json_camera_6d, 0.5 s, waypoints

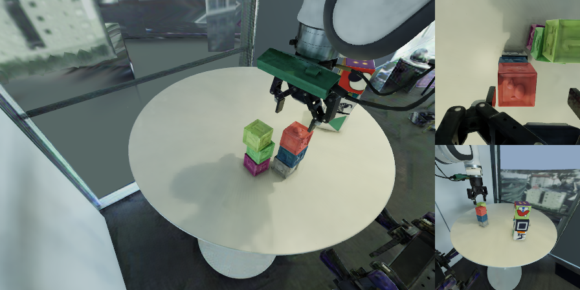R 185 -58 506, 1 68 73, -65 -55 52, 88. Camera 518, -2 -69 -72
{"arm": {"position": [0.185, -0.058, 0.506], "rotation": [-0.757, 0.483, -0.441, -0.654, -0.553, 0.517], "gripper": 0.088}}

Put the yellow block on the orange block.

{"arm": {"position": [0.102, -0.059, 0.514], "rotation": [-0.769, 0.473, -0.430, -0.639, -0.547, 0.540], "gripper": 0.088}}
